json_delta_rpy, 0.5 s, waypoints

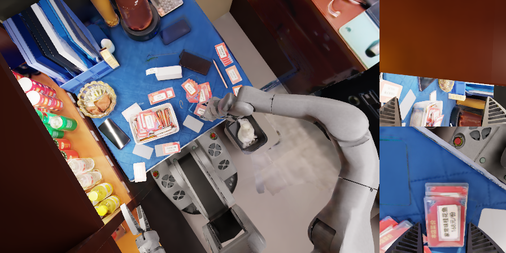R 536 -230 28, 23 14 -96, -53 85 0, 63. L 357 262 220, 92 0 -39, 39 2 92, 119. Camera 432 -63 1080, 8 -6 -100, -56 -83 0

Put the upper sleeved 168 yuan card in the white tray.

{"right": {"position": {"x": 0.9, "y": 0.9, "z": -10.8}, "rotation": {"roll": 0.0, "pitch": 0.0, "yaw": -0.3}}}
